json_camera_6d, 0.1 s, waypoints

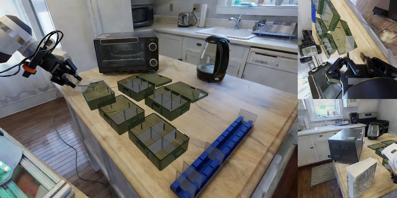R -344 -79 736, 70 61 38, -72 59 37, 50. Camera 384, -4 -84 -54
{"arm": {"position": [-0.344, -0.079, 0.736], "rotation": [0.000, 0.529, -0.849, -0.716, 0.593, 0.369], "gripper": 0.050}}

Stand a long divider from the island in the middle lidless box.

{"arm": {"position": [-0.336, -0.079, 0.742], "rotation": [0.006, 0.540, -0.842, -0.608, 0.670, 0.425], "gripper": 0.042}}
